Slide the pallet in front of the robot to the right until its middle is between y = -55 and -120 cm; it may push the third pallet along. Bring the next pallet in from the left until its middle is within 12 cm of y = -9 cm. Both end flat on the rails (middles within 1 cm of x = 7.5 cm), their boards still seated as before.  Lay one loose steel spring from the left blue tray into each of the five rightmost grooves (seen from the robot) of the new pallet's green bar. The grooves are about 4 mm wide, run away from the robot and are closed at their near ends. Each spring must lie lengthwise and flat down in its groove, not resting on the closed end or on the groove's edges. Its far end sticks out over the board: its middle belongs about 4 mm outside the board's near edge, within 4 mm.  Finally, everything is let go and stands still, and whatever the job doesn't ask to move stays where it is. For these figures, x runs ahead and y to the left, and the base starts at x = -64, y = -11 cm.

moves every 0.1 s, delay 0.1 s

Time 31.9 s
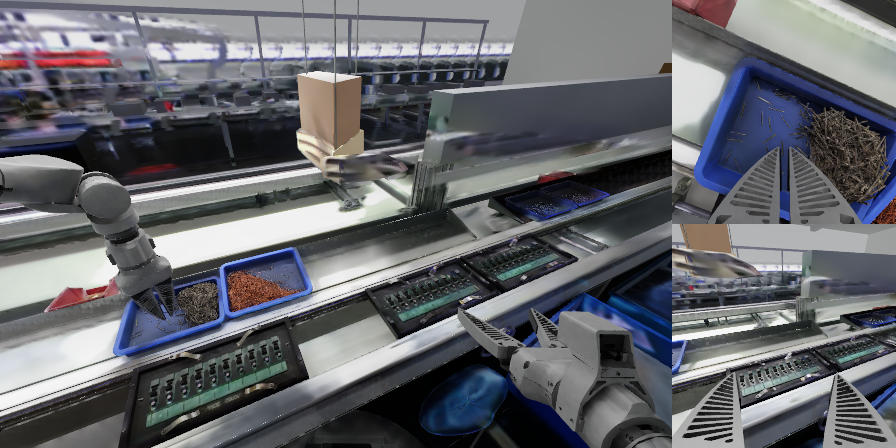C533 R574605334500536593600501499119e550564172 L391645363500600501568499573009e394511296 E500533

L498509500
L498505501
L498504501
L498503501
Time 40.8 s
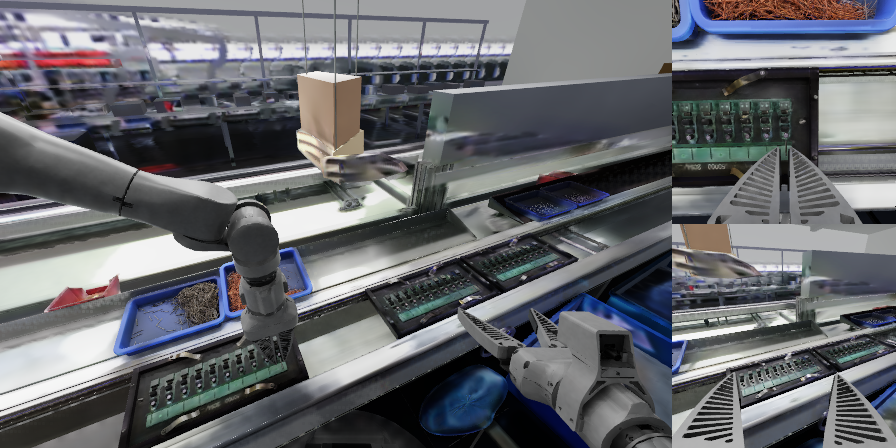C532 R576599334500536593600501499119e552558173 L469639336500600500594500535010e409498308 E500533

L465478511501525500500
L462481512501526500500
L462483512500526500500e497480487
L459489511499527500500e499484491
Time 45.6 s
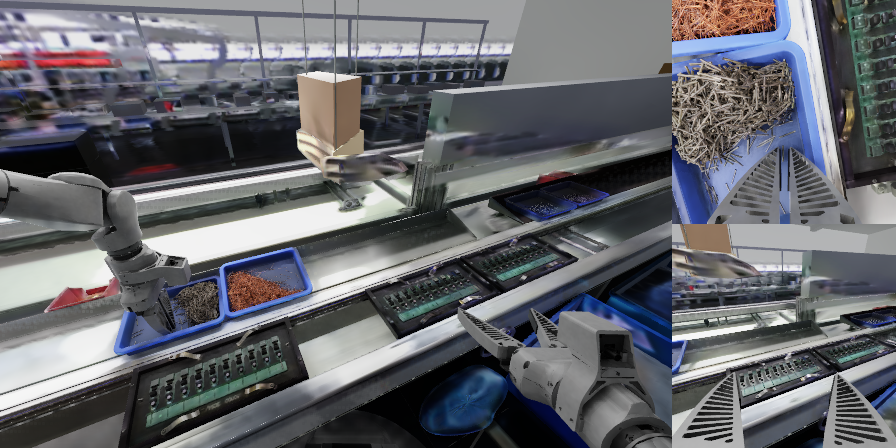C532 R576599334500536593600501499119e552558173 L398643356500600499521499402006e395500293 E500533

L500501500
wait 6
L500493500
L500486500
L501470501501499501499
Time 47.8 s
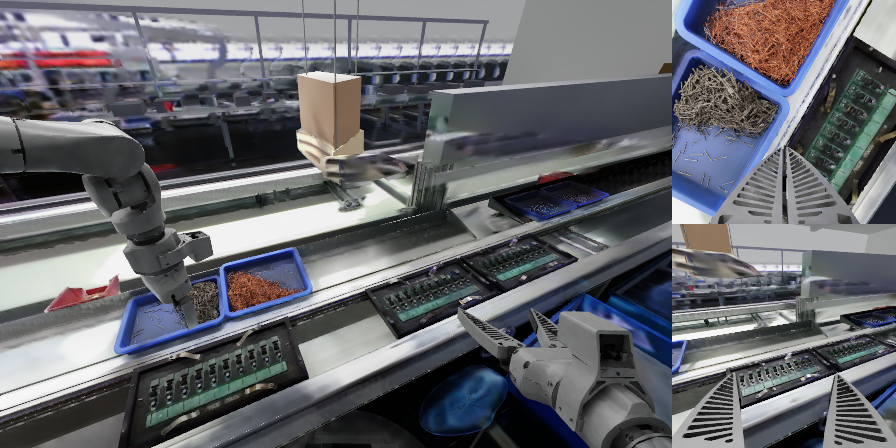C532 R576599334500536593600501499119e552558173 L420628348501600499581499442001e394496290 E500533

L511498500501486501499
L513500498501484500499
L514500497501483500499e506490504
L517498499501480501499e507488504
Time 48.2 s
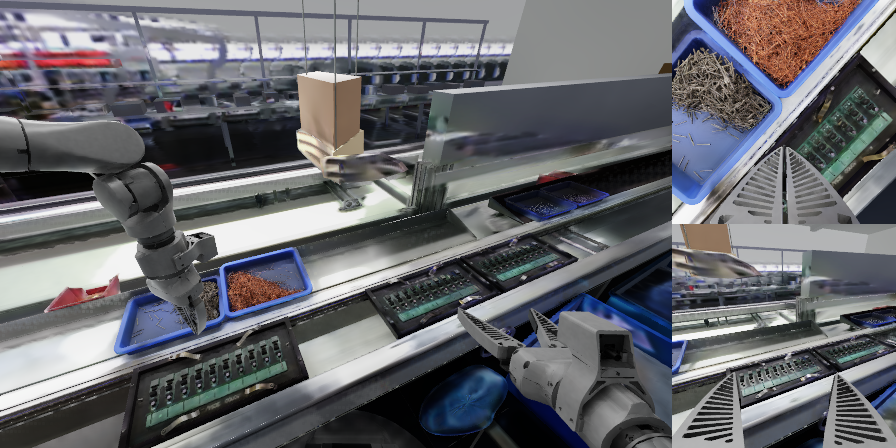C532 R576599334500536593600501499119e552558173 L425629344501600499592499461001e395495291 E500533

L521492504502478501499
L525496497501474501499
L530498494501470500499
L532498493501469500499
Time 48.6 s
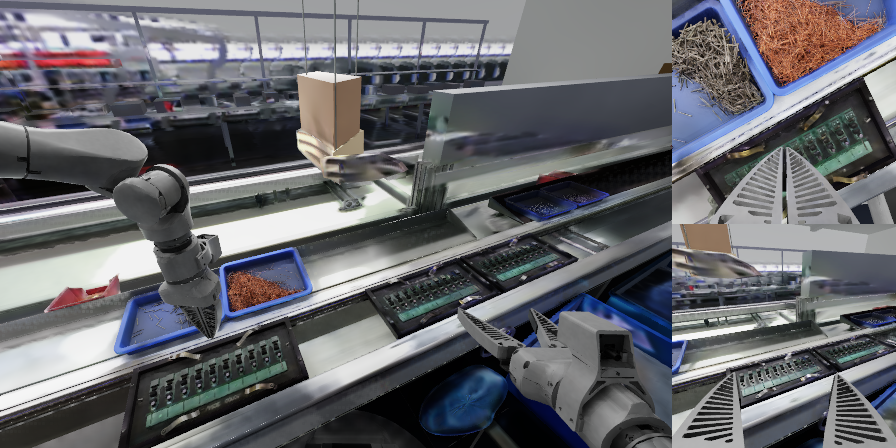C532 R576599334500536593600501499119e552558173 L435628342500600499600500495001e397492292 E500533

L531498492501470500499e506489502
L535504489501475500499e513488511
L539506493502480501499
L543518487500489501499
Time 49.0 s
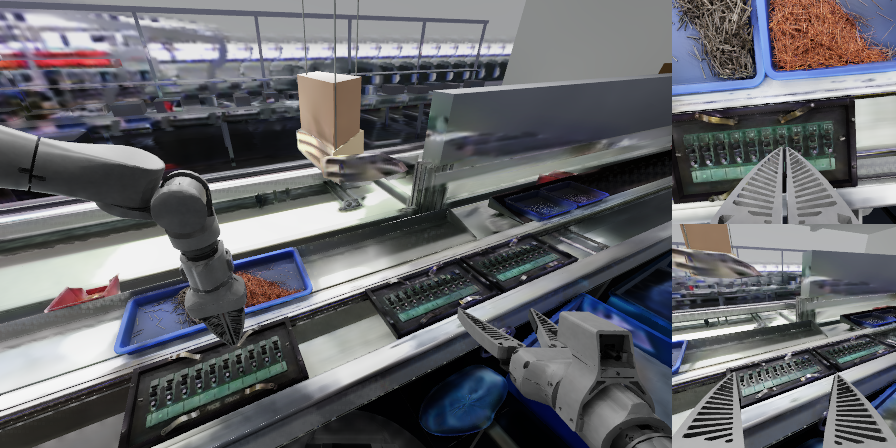C532 R576599334500536593600501499119e552558173 L449629339501600501594499534001e400490294 E500533

L543528481499496501499
L532529482
L519526487
L509520493
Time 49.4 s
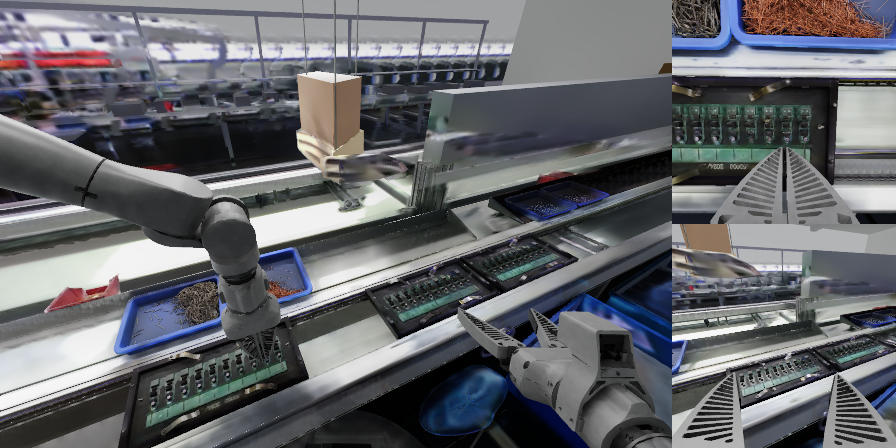C532 R576599334500536593600501499119e552558173 L463638334500600501591499541001e408493304 E500533

L503516496e500516506
L501511500e496514502
L498509498
L498504499
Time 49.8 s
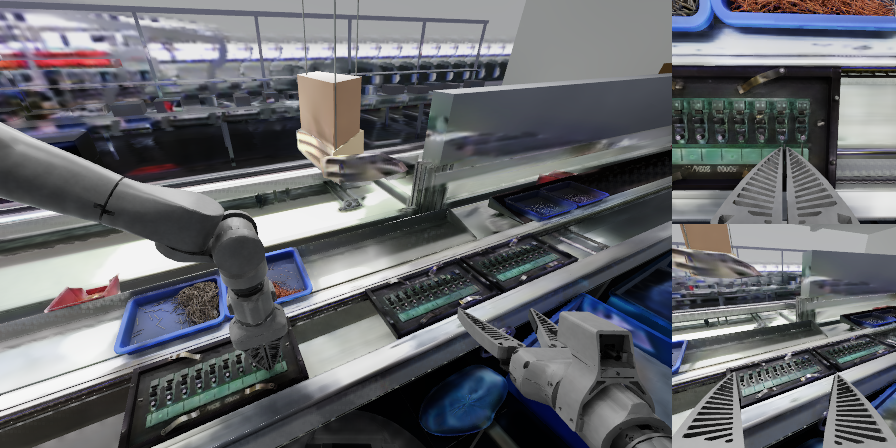C532 R576599334500536593600501499119e552558173 L465643333500600501592499540001e409497307 E500533

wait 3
L499501501
L499502501
L499502500
hold
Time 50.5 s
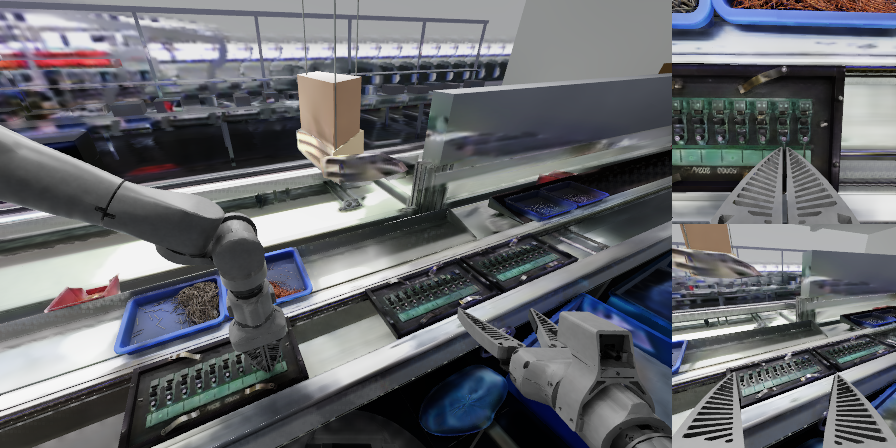C532 R576599334500536593600501499119e552558173 L464644333500600501591500541001e409498307 E500533

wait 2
L500501500500500500514
L500500500500500500508
L500500500500500500506
hold
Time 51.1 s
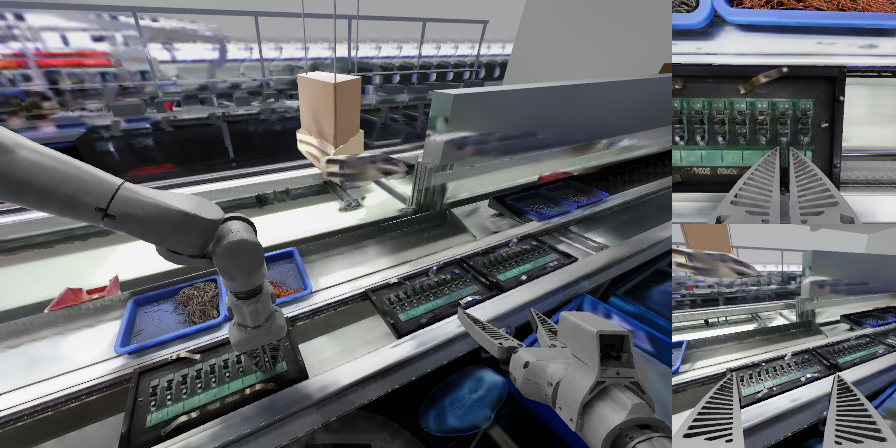C532 R576599334500536593600501499119e552558173 L464644333500600501591500541009e409498307 E500533

hold
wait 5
L500494500
L500488500
L490480503499499500500
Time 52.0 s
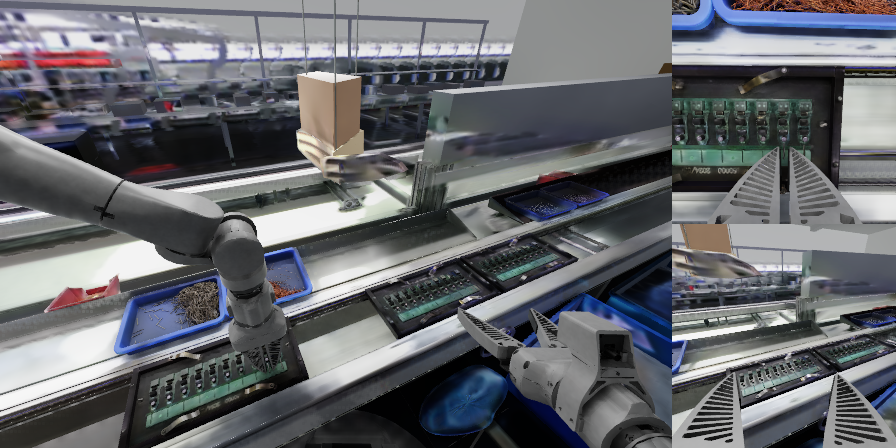C532 R576599334500536593600501499119e552558173 L464643333500600501591499541009e408498306 E500533

L481474506
L465472514500497500500
L455471518500495500500
L447477523501494500500
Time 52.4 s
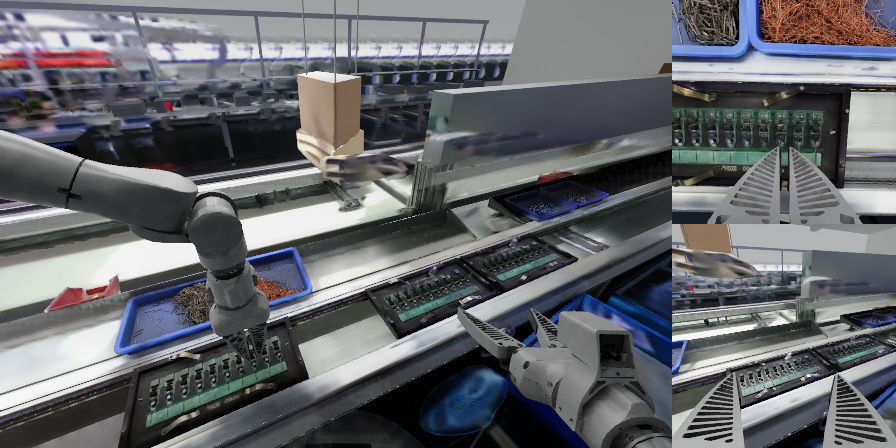C532 R576599334500536593600501499119e552558173 L454634335500600499590500543009e402494298 E500533

L444484525501494499500
L442492523501494499500
L442496523501494500500e493498488
L442499521500494500500e500496497
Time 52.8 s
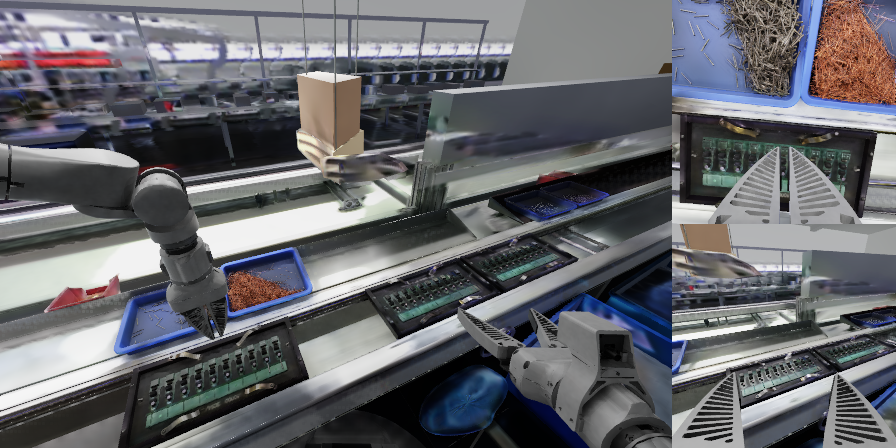C532 R576599334500536593600501499119e552558173 L432630344500600500587500550009e394494288 E500533

L444497525501495500500
L453505520500496500500
L460513514
L473515507
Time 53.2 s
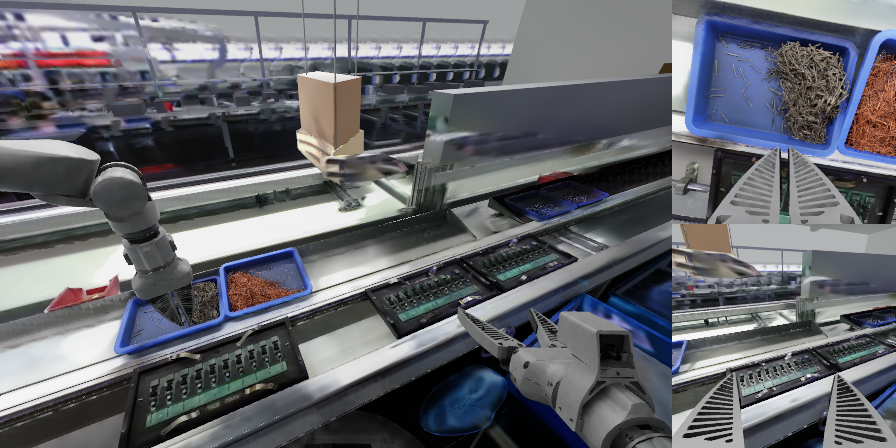C532 R576599334500536593600501499119e552558173 L412631353500600501583499555009e394494289 E500533

L482512503
L492507501
L498503499
hold
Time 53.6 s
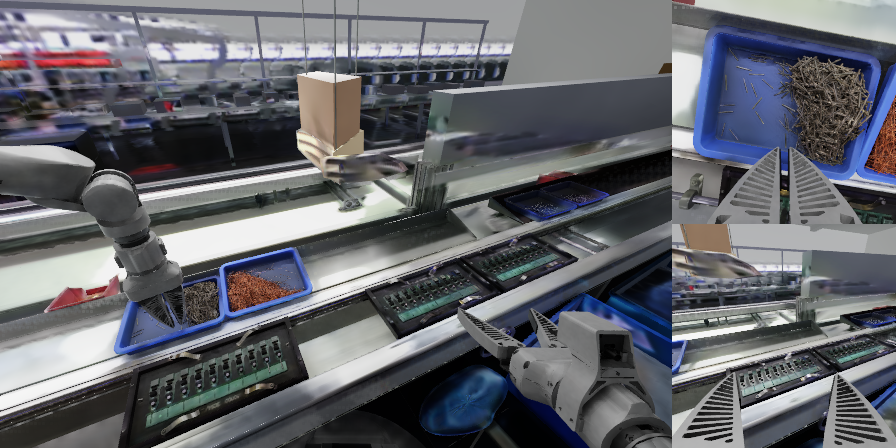C532 R576599334500536593600501499119e552558173 L405634355500600500583500555009e396496292 E500533

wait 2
L499507502500499500500
L499513503
L497517503
L498517503
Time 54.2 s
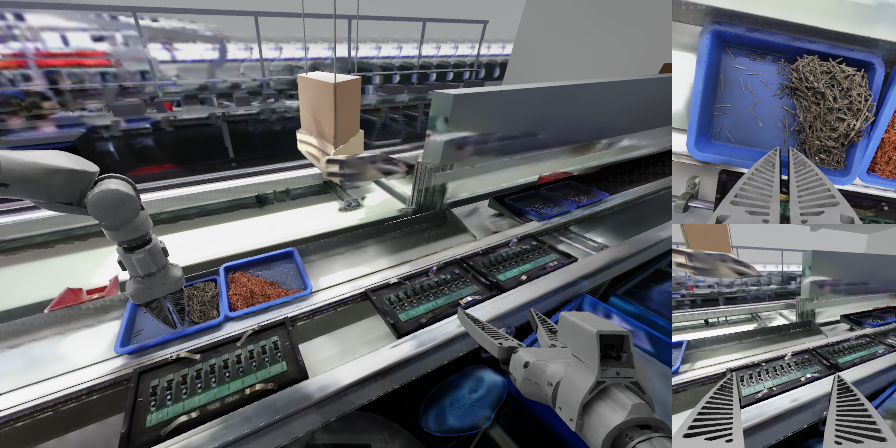C532 R576599334500536593600501499119e552558173 L405637355500600501583499556009e396497294 E500533

L498514501
L498510500
L499506500
L499504501
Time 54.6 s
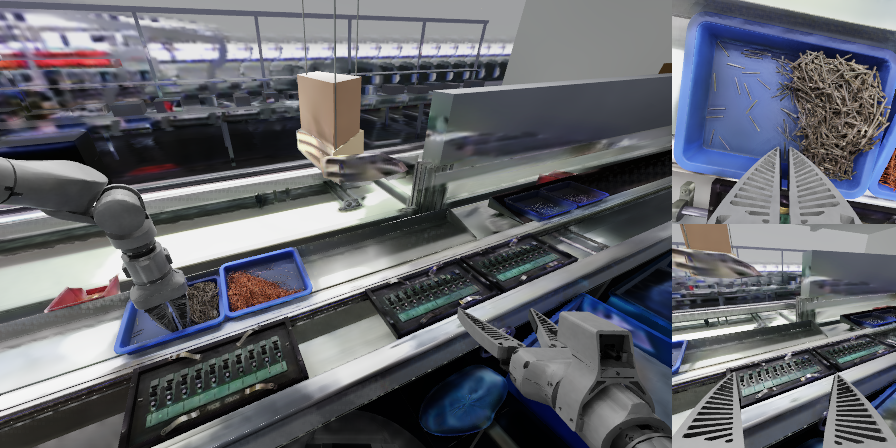C532 R576599334500536593600501499119e552558173 L405642356500600500583500556009e398499296 E500533

L499503501
L499502501
L499502501e497505498
L499502501e497505498
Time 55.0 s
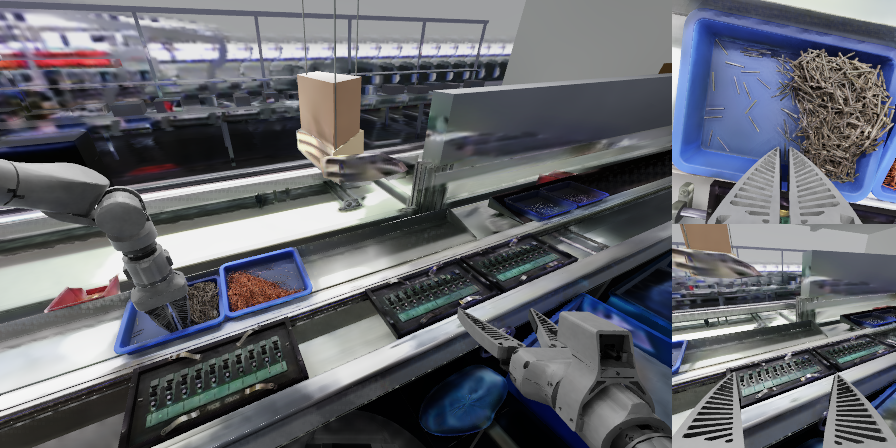C532 R576599334500536593600501499119e552558173 L405643356500600501583499556009e398500297 E500533

L498504496
L498503497
L498502499
L498502499
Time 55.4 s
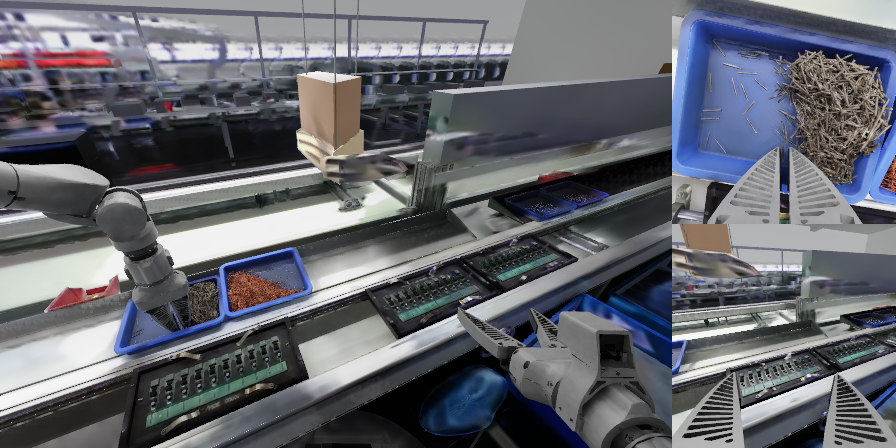C532 R576599334500536593600501499119e552558173 L405643356500600501583499556009e397501296 E500533

L498502498
L498502498
L498501498500499500491
L498501498500499500491
L499501499
hold
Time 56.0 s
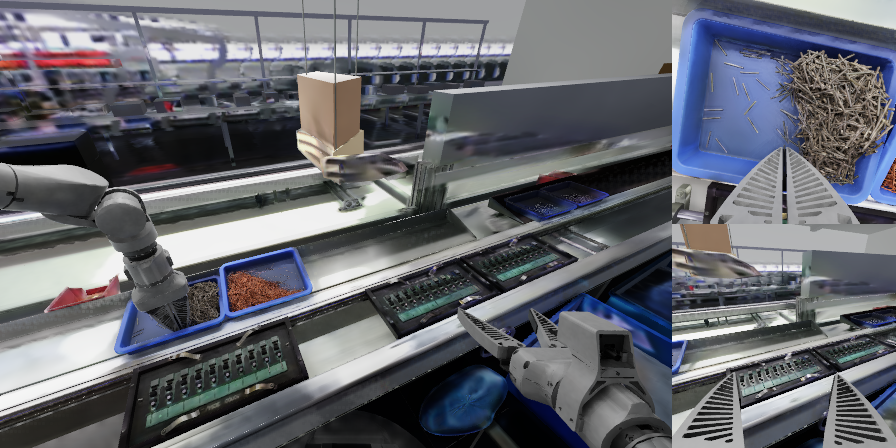C532 R576599334500536593600501499119e552558173 L405643356501600501583499556001e397501296 E500533

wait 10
L499494499
L499487499
L503471500
L506460500500501499499
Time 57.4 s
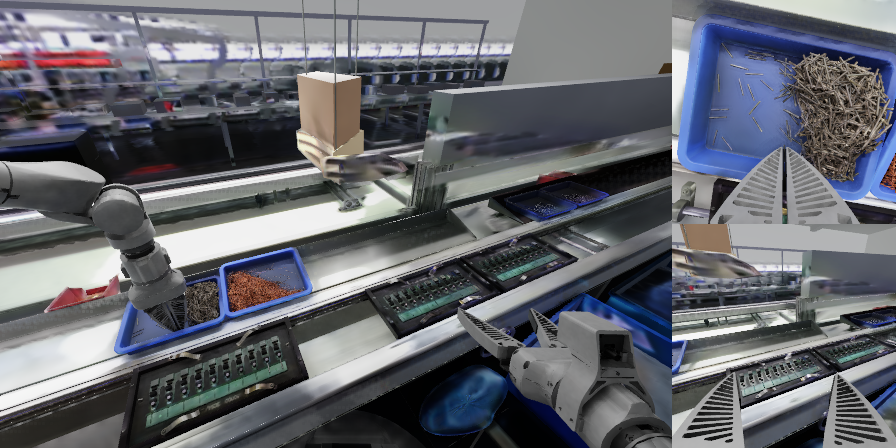C532 R576599334500536593600501499119e552558173 L404640355500600500583500556001e396500294 E500533

L520464495500503499499
L532474489501504499499
L547486481501505499499
L556493477501507499499e501486494
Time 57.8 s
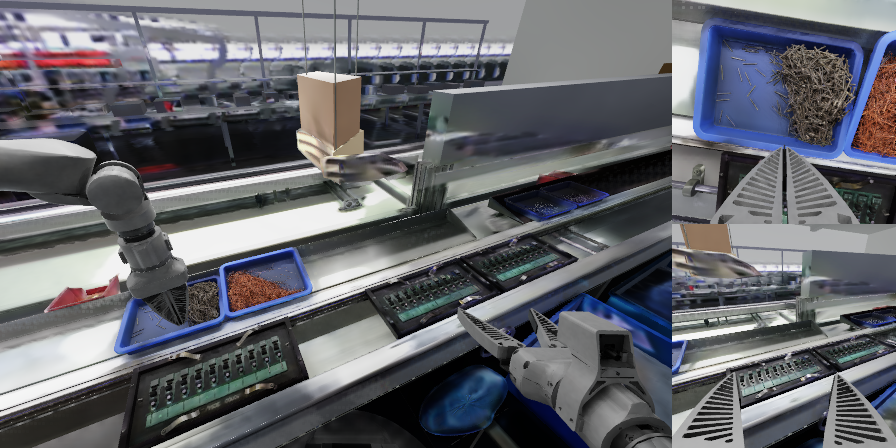C532 R576599334500536593600501499119e552558173 L413629351500600500585500553001e394495288 E500533

L560497474500508500499e506485502
L562494479501508500499
L559503474501506500499
L557512471500505500499
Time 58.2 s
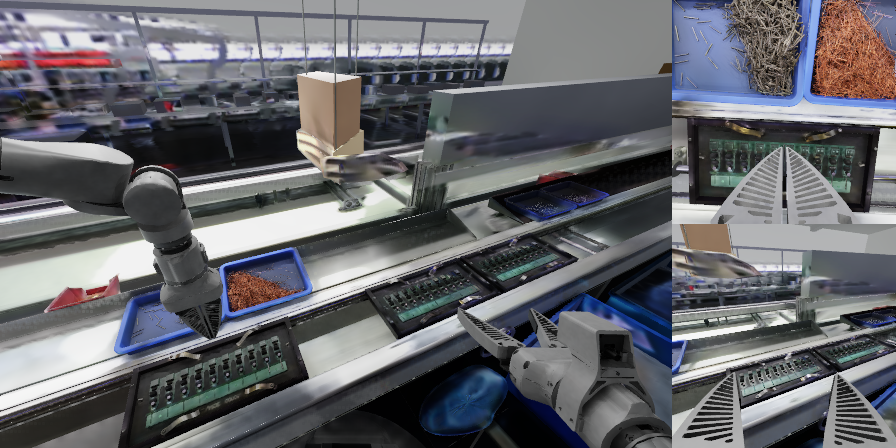C532 R576599334500536593600501499119e552558173 L436628341500600501590500544001e396491289 E500533

L551521473499503500499
L546528474
L530528480
L517525486
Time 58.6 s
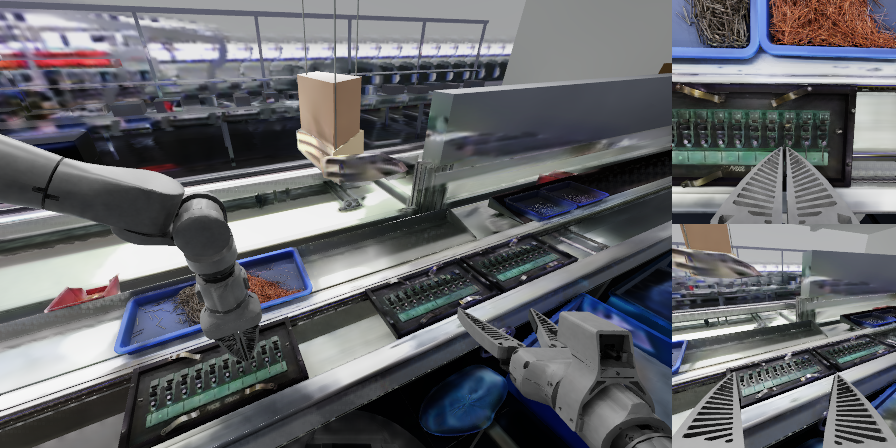C532 R576599334500536593600501499119e552558173 L455636332500600501591499541001e402492297 E500533

L507519493
L503515497
L501510500
L500506501
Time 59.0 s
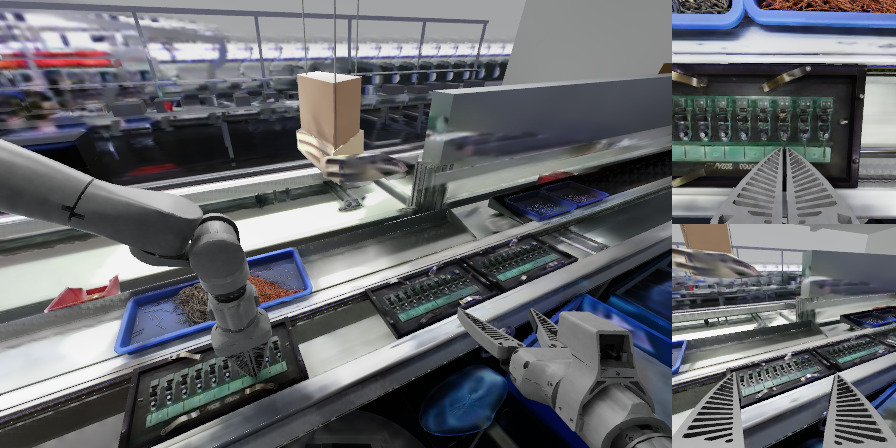C532 R576599334500536593600501499119e552558173 L458643329500600500591500541001e405495303 E500533

L500503502
L501501502
hold
hold
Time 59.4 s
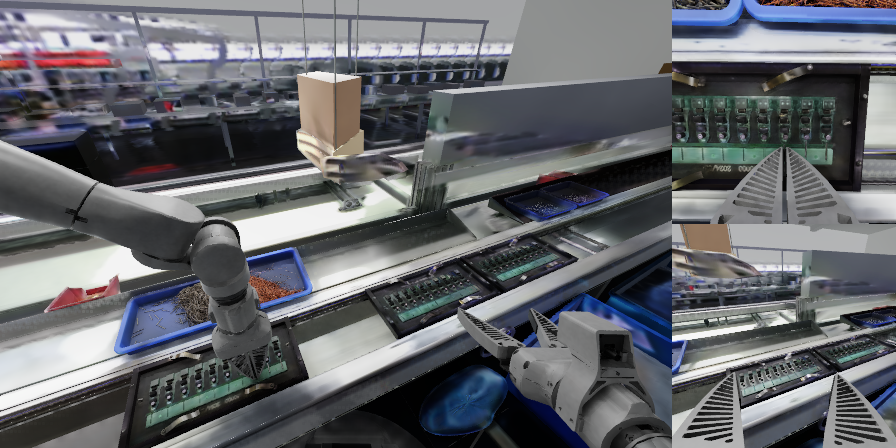C532 R576599334500536593600501499119e552558173 L458644329500600500591500541001e405496303 E500533

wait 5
L500500500500500500514
L500500500500500500510
L500500500500500500508
hold
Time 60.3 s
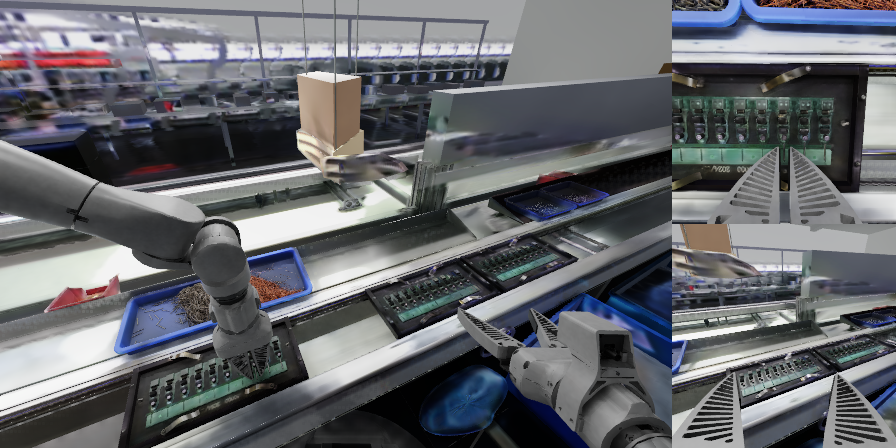C532 R576599334500536593600501499119e552558173 L458644330500600500591500541010e405496303 E500533

hold
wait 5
L499493500
L499485500
L491479503500509500500
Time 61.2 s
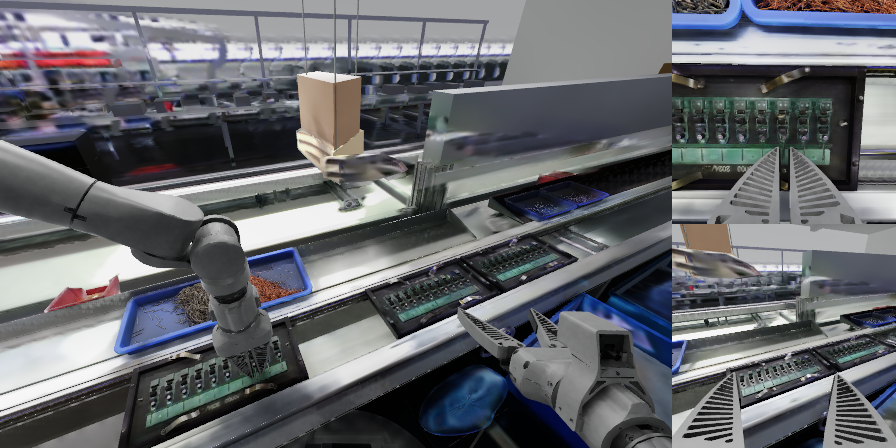C532 R576599334500536593600501499119e552558173 L458643330500600501591500541010e405495302 E500533

L483478506500518500500
L474478513500525500500
L470479515500529500500
L466481516500532500500
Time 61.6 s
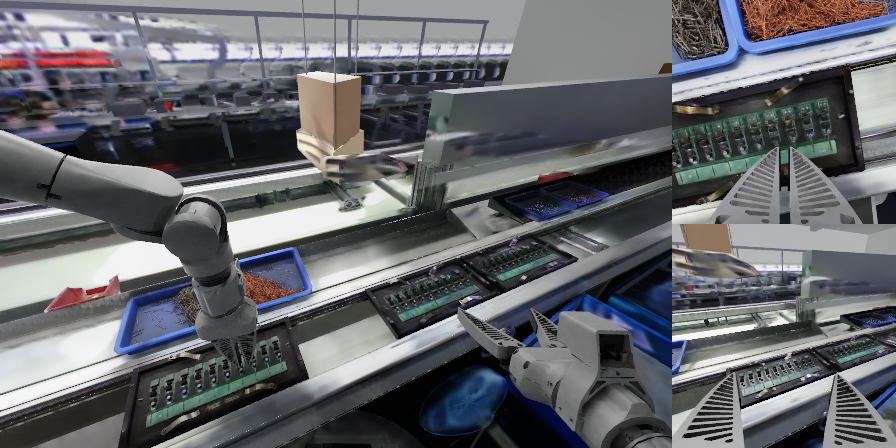C532 R576599334500536593600501499119e552558173 L451635332500600500599500514010e402490297 E500533

L464484516500534500500
L465489514500532500500
L467492511500530501500
L472496507499525501500
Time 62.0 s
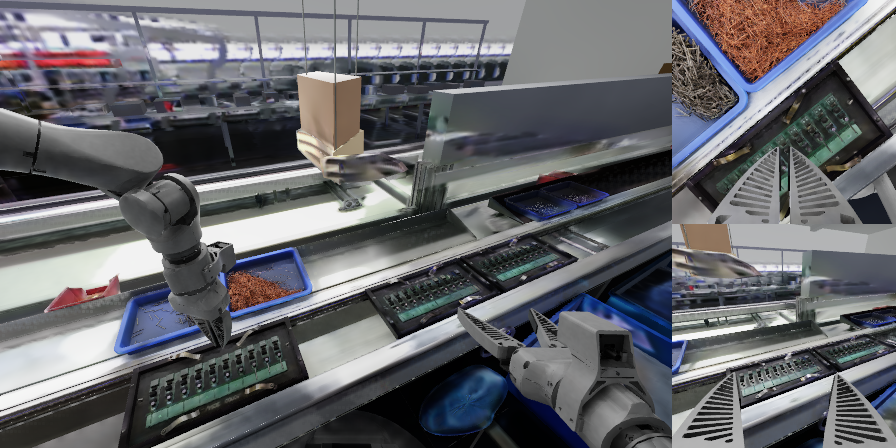C532 R576599334500536593600501499119e552558173 L438629340501600501595500467010e401487294 E500533

L476500504498522500500
L478502503498520500500
L480502501498518500500
L482502502499518500500
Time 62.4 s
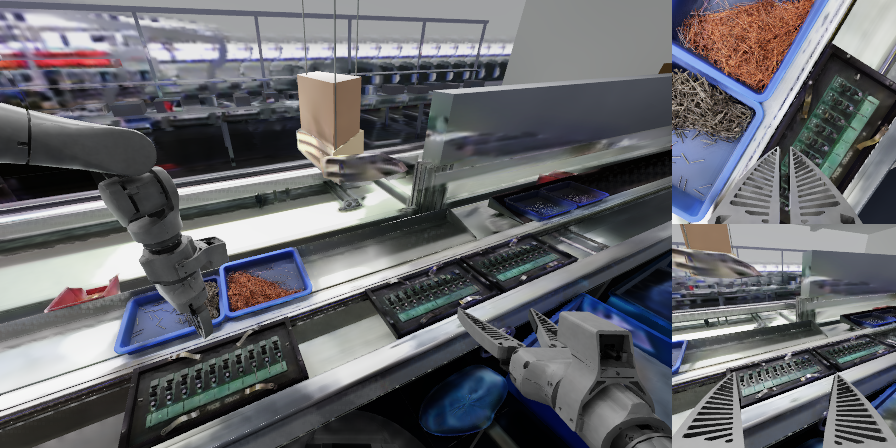C532 R576599334500536593600501499119e552558173 L428629344500600501579500439010e399489292 E500533

L483501504499519500500e502493497
L482499507500521500500e503490497
L481495514501523500500
L478495515501527499500
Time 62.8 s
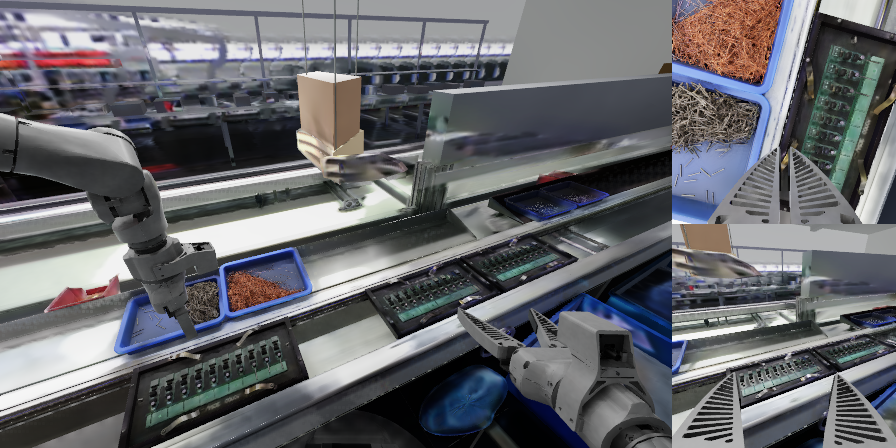C532 R576599334500536593600501499119e552558173 L420630345500600499558499419010e398488290 E500533

L474496517501532499500
L472495519501534499500e489507488
L471495519501534500500e486514488
L470501512500531499500
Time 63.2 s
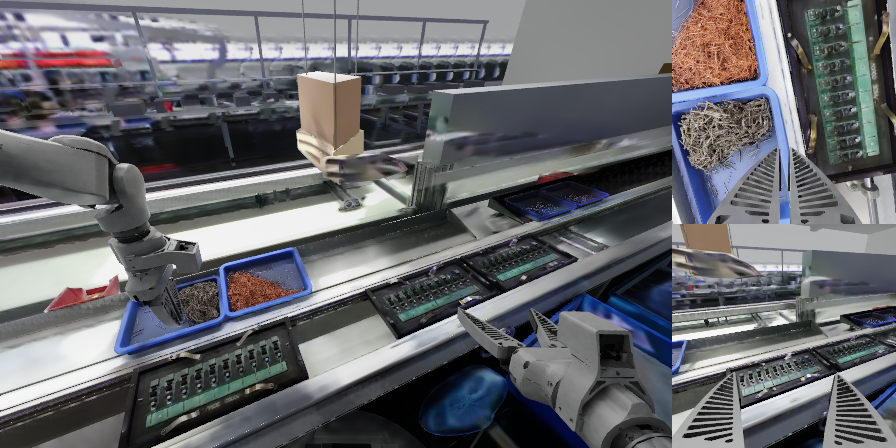C532 R576599334500536593600501499119e552558173 L408629352499600500515500401010e397487288 E500533

L469503510499530499500
L466508513500526499500e496519505
L463514513500523500500e498524511
L470520503498513500500
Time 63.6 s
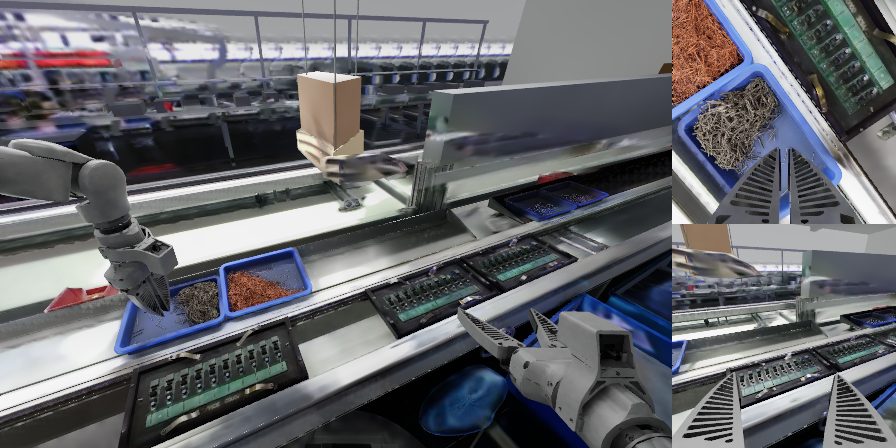C532 R576599334500536593600501499119e552558173 L396629359500600501474501403010e395492288 E500533

L480518500498506500500
L490510502
L496504501
L499501502
